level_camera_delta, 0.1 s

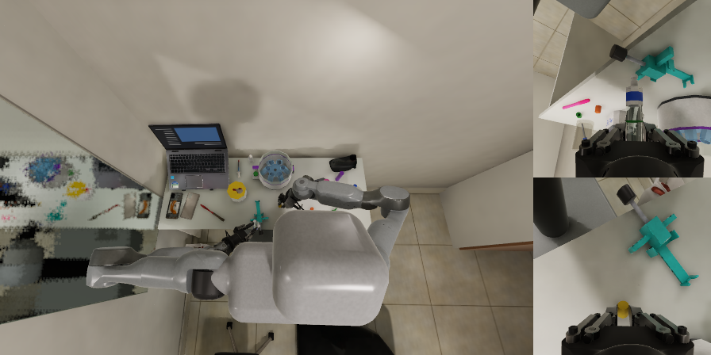R 54 1256 311, -29 96 -3, -82 -23 53, 17. L -75 1150 186, 64 53 55, -66 3 75, 24. Camera 1296, -2 93 36, 100 2 0

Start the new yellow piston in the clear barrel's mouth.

R514498504514491491483 L500500500500500500476
